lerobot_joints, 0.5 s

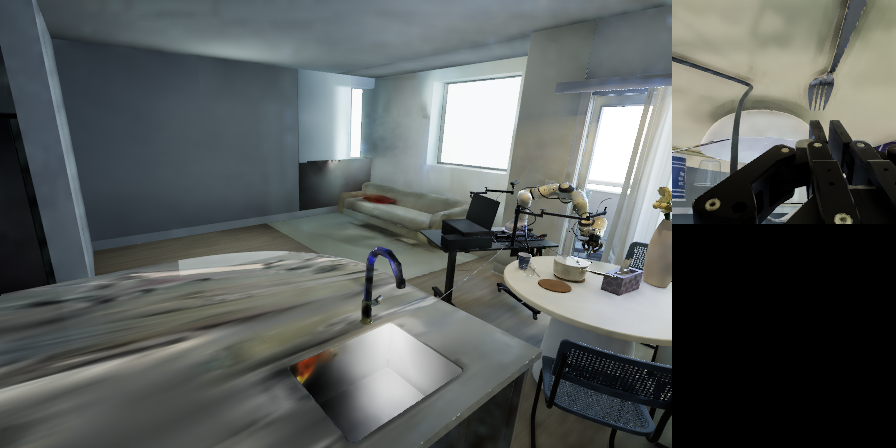R joints -31 68 -56 -98 4 156 81, 741 33 83, 42 -61 -67, 82 57 -1, 11. Camera 2822 -2264 1034, -95 15 -28, 16 99 0
{"j1.pos": -31.3, "j2.pos": 67.7, "j3.pos": -55.6, "j4.pos": -98.5, "j5.pos": 4.4, "j6.pos": 156.4, "j7.pos": 81.3, "grip.pos": 13}

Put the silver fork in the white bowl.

{"j1.pos": -33.2, "j2.pos": 71.9, "j3.pos": -53.4, "j4.pos": -92.2, "j5.pos": 5.5, "j6.pos": 153.3, "j7.pos": 84.6, "grip.pos": 34}
